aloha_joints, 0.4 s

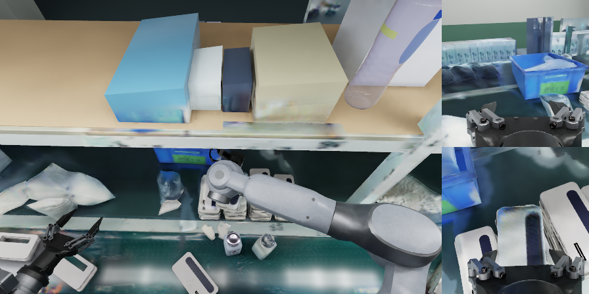R joints -147 -61 107 93 160 -3 73, 566 -94 95, 35 -12 -93, -32 -95 0, 89. L joints 101 -63 -73 -135 -39 35 21, 413 342 212, 93 -22 -29, -23 -97 0, 90. Camera 195 -60 869, 59 2 -81, 3 -100 0
[1.759, -1.101, -1.272, -2.361, -0.688, 0.602, 0.363, 1.00, -2.566, -1.065, 1.869, 1.631, 2.797, -0.044, 1.272, 0.99]

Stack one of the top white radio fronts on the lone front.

[1.759, -1.101, -1.272, -2.361, -0.688, 0.602, 0.363, 1.00, -2.596, -1.066, 1.891, 1.618, 2.773, -0.052, 1.274, 1.00]
